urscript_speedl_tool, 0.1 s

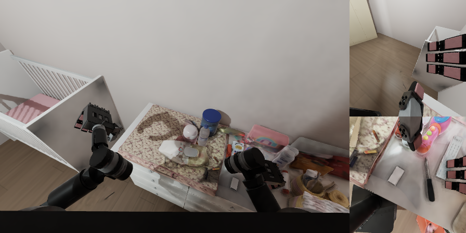R 438 794 326, 28 53 80, 47 65 -59, 103, tips -34 88 163, 34 193 213, 32 216 186, 28 242 161. L -385 584 415, 9 91 40, 92 8 -39, 61, tips -24 -98 158, -22 -160 172, -29 -182 148, -27 -201 120. Base. Camera 862, 1 73 68, 100 -1 0

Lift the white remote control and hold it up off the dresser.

speedl(in_tool([-0.002, 0.003, -0.004, 0.00, 0.00, 0.00]), a=5) # right
rq_move(31) # right
set_thumb([0.000, 0.000, 0.000]) # right
set_index([0.000, 0.000, 0.000]) # right
set_middle([0.000, 0.000, 0.000]) # right
set_ring([0.000, 0.000, 0.000]) # right
speedl(in_tool([0.000, 0.000, 0.000, 0.00, 0.00, 0.00]), a=5) # left
rq_move(128) # left
set_thumb([0.000, 0.000, 0.000]) # left
set_index([0.000, 0.000, 0.000]) # left
set_middle([0.000, 0.000, 0.000]) # left
set_ring([0.000, 0.000, 0.000]) # left
set_base([0.000, 0.000, 0.00])
